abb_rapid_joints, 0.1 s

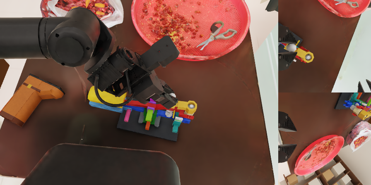R joints -25 -104 83 -74 -20 -70 -8, 350 -492 179, 72 55 -42, 65 -33 68, 30. L joints -103 31 -93 -114 125 50 30, 364 -108 227, 20 -51 -84, -90 -43 5, 20. Camera 73 -45 819, 45 4 -89, 9 -100 0
T_ROB_R: MoveAbsJ [-24.9,-103.7,82.5,-73.8,-19.5,-70.3,-7.8], vmax, fine, tool0;
T_ROB_R: g_MoveTo 29.7;
T_ROB_L: MoveAbsJ [-102.9,30.6,-93.2,-113.7,125.1,49.6,30.3], vmax, fine, tool0;
T_ROB_L: g_MoveTo 19.8;

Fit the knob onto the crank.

T_ROB_R: g_MoveTo 30.7;
T_ROB_L: MoveAbsJ [-102.2,30.5,-93.7,-113.8,124.5,49.4,30.2], vmax, fine, tool0;
T_ROB_L: g_MoveTo 7.3;
